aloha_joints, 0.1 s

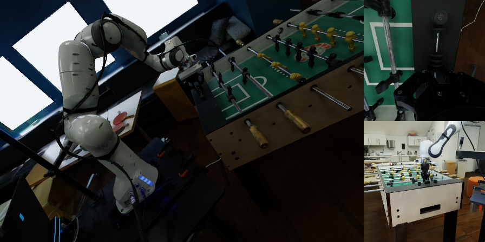R joints 16 38 7 -106 -5 143 -35, 592 241 136, 0 -1 -100, -85 52 0, 32. Camera 78 -721 663, 26 82 -51, 68 -53 -51
[0.277, 0.669, 0.117, -1.852, -0.092, 2.504, -0.603, 0.36]

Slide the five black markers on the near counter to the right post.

[0.234, 0.608, 0.119, -1.967, -0.085, 2.559, -0.640, 0.00]
